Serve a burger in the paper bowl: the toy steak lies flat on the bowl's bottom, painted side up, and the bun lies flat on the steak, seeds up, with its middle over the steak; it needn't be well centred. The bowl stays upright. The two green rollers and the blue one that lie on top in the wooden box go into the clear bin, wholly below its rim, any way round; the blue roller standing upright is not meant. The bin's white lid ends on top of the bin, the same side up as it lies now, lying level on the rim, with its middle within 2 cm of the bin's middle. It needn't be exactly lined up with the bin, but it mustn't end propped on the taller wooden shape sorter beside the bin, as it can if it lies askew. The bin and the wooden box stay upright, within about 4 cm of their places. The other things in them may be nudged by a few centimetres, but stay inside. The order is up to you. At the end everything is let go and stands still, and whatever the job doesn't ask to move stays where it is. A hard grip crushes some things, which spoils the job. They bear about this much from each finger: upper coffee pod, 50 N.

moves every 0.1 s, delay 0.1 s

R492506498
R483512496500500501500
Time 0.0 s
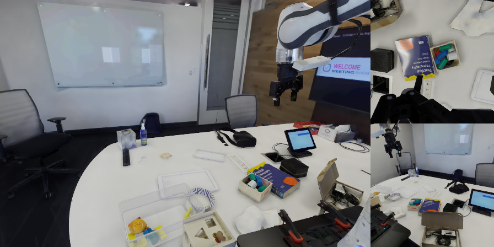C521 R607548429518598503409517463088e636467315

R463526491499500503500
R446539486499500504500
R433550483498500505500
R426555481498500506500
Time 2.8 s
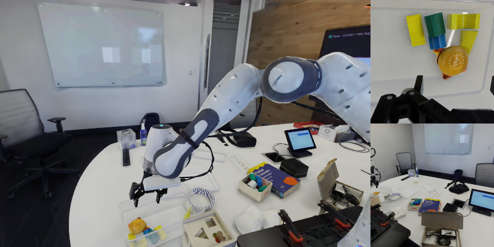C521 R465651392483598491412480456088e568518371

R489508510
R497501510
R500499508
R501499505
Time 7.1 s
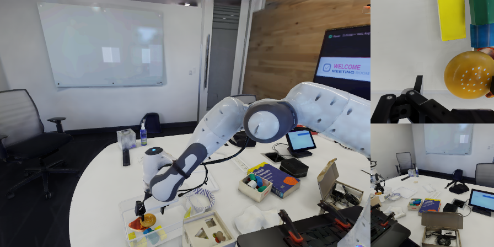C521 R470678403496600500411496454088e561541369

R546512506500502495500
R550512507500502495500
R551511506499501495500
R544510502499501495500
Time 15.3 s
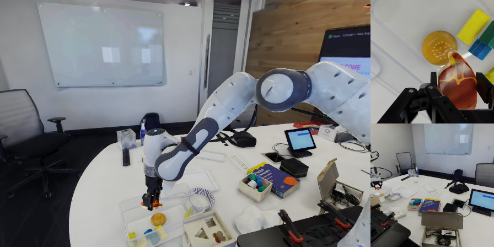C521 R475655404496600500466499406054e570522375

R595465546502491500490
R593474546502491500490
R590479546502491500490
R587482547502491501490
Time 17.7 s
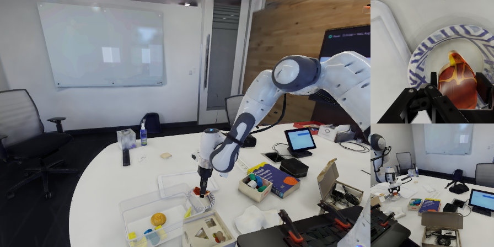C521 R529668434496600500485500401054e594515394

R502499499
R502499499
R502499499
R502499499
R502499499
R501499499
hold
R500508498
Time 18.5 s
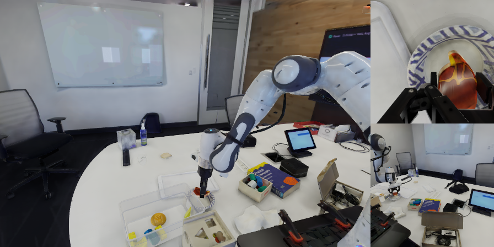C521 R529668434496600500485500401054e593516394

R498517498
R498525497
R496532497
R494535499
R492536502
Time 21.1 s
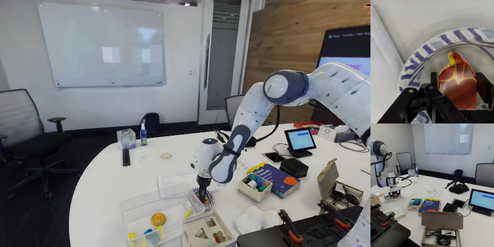C521 R528681433496600501485500401054e589525396

R502485499499500499513
R502471499499500499506
R503446498499505499521
R505426495499511499521
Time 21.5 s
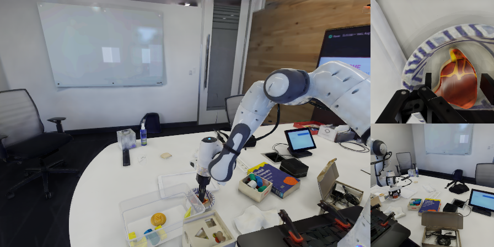C521 R527677434496600502485501401067e590522395

R504411491498518499521
R503404486497523498513
R492412477497526498500
R481423469497527498500
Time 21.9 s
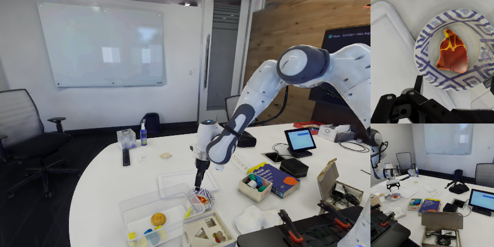C521 R524654435496600503468501405088e593507389

R463446459497527498500
R447465452497527498500
R435487448497527499500
R428502451497527499500
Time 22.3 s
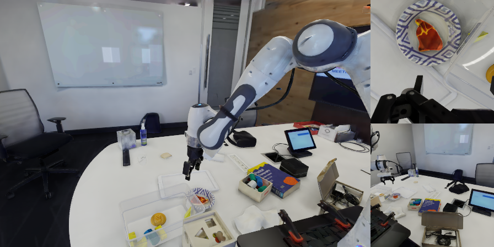C521 R512636425497600503444501417088e591496378

R427520458497527499500
R427536465497528498500
R434555472497527498500
R440569478497526499500
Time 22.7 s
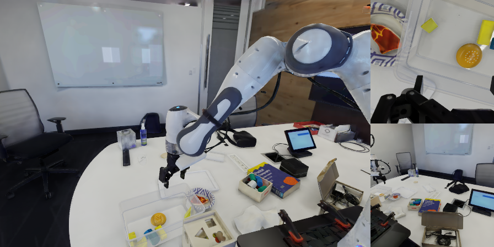C521 R492638410499600502424500435088e580501371

R452571485498522499500
R462567492498519499500
R474548499498513499500
R483529503498508500500
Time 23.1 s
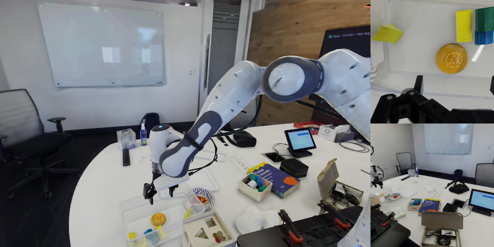C521 R480655403500600501412501452088e568516369

R490515505499504500500
R494507504
R496505502
R498505500
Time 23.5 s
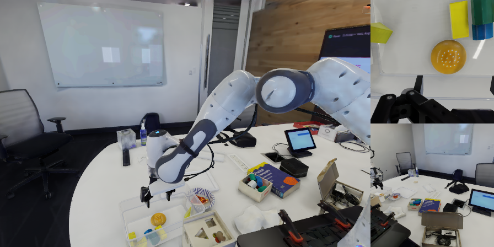C521 R477659404499600502410500456088e565522369

R499506499
R499506499
R499505499
R500503500
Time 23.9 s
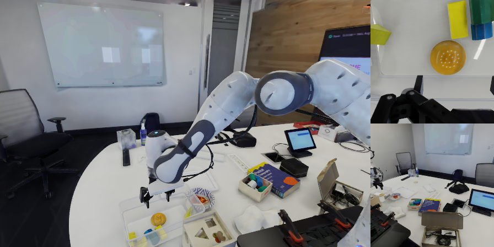C521 R476660404500600501410500457088e565523369

hold
hold
R500498501
R501498500
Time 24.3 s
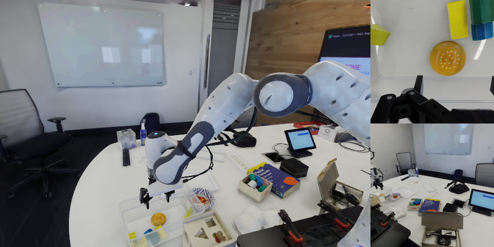C521 R476661404500600501410500457088e564524369

R501498500
R501499499
R501499499
R501499499
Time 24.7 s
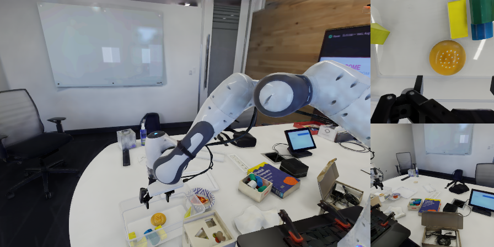C521 R476660404500600501410500456088e564524369

R501499500
R501514499
R501529499
R501547500500500499500
R498560501
R494560503
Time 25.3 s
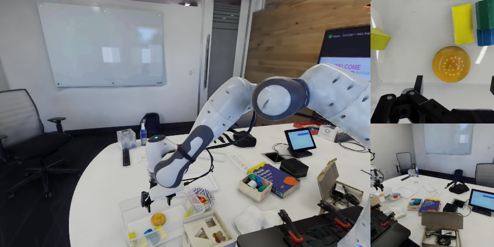C521 R478667403502600499410502456088e563528369

R490554503
R489537504
R488521505502500502500
R489509505502500502500
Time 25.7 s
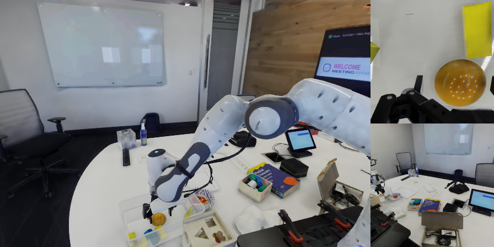C521 R479681403504600499410503456088e561539369

R490503505
R493502503
R496503502
R498504501
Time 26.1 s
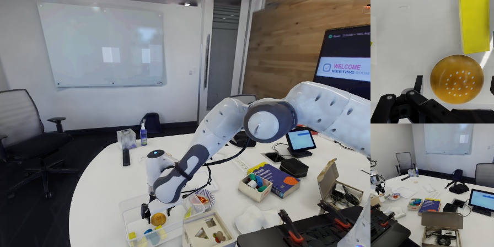C521 R477681404502600500410502456088e561542369

R499504501
R499503501
hold
hold
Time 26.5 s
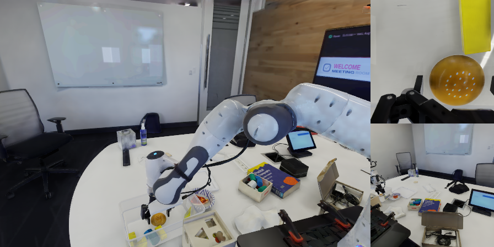C521 R477682404502600500410502456088e561543369

hold
hold
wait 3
R501499499500500500460
R501499499500500500460
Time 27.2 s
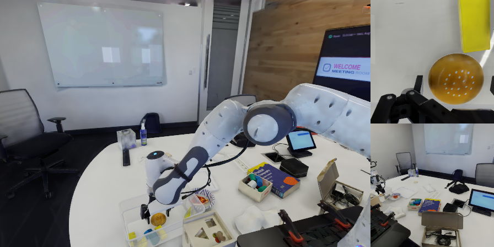C521 R476682404502600500410502456087e561543369

R501499499500500500460
R501500499500500500460
R503500500500500499460
R503500500500500499460
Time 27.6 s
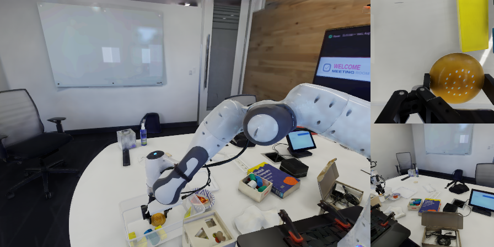C521 R476682404501600501410501456070e561543369

R503500500500500499460
R503500500
R503500500
R502500500
R502500499
R503493498
R504487496
R505480494
R505473493
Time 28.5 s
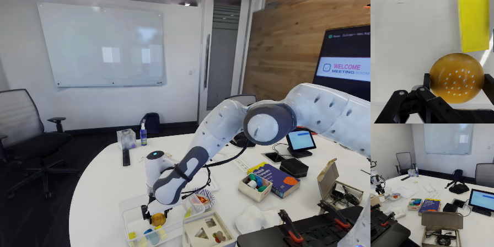C521 R476682404502600501410502456070e561542369

R504460493500506500490
R503450492500512500490
R512436497500521500490
R521426502499527500490
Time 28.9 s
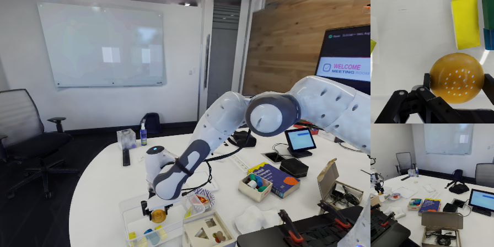C521 R476674403501600501408502462070e562534368

R540424513499533500490
R555426523498536499490
R570438531498538499490
R577450534497539500490
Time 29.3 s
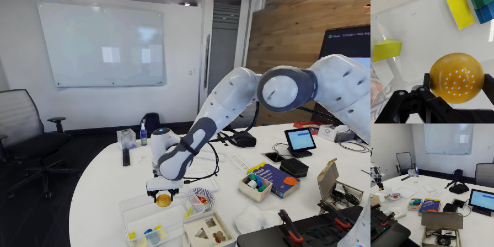C521 R485656410502600502400502492070e566518367

R581466536497539501490
R580477537498539502490
R574486536499537503490
R567490534500535503490
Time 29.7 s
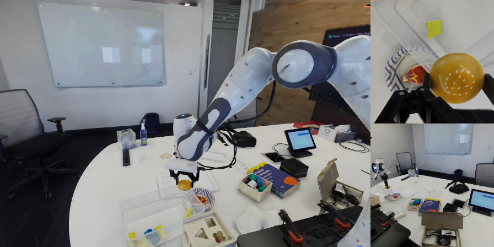C521 R509648424505600500405505531070e576504370

R551494526500529504490
R537496520500525504490
R517512510500522504490
R503527503500520504490
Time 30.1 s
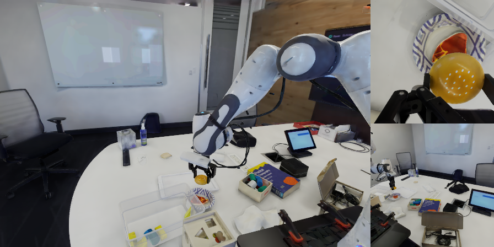C521 R528648434505600499418505558070e581501373

R490548496500514504490
R483566494501508503490
R480569496501504503490
R477565500501502503490
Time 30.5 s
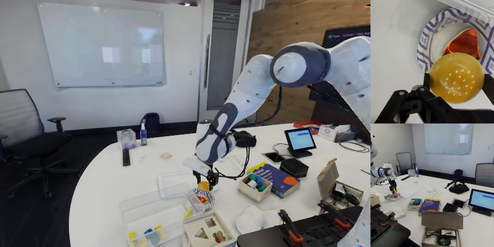C521 R531660432505600498427505568070e578507375

R477554504501501504490
R478544507501501504490
R479527508500501504490
R480515508500502504490
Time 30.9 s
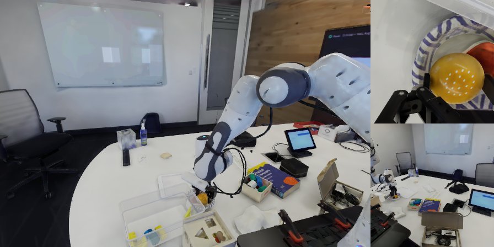C521 R530676430505600499427505568070e573519378

R481505508500502504490
R482501506500502504490
R484500505500501504490
R485500504500501504490
